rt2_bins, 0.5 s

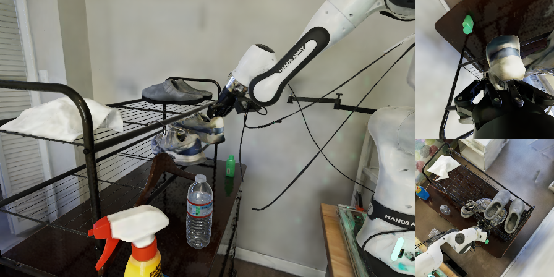R 594 -186 250, 55 -20 -81, 37 93 2, 29. Camera 293 682 443, 33 -90 -28, -93 -35 5

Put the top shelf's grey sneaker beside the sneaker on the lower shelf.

0 130 128 118 128 131 128 254
